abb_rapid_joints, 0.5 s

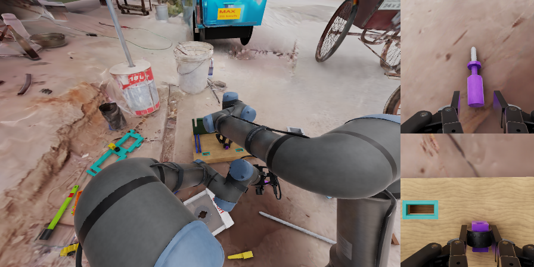R joints -62 -124 -81 -77 95 -163, 610 -108 61, -24 -4 -97, -17 99 0, 28. L joints -128 -122 -112 -4 73 50, 401 -277 44, 22 -55 -81, -97 -1 -25, 40. Camera 94 4 750, 66 6 -75, 6 -100 -3
T_ROB_R: MoveAbsJ [-61.8,-124.4,-81.5,-77.5,94.6,-163.0], vmax, fine, tool0;
T_ROB_R: g_MoveTo 28.3;
T_ROB_L: MoveAbsJ [-127.9,-122.3,-112.0,-3.8,72.8,50.1], vmax, fine, tool0;
T_ROB_L: g_MoveTo 40.0;

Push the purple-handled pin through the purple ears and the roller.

T_ROB_R: g_MoveTo 0.0;
T_ROB_L: MoveAbsJ [-128.7,-126.2,-109.5,-2.1,73.3,49.4], vmax, fine, tool0;
T_ROB_L: g_MoveTo 39.8;
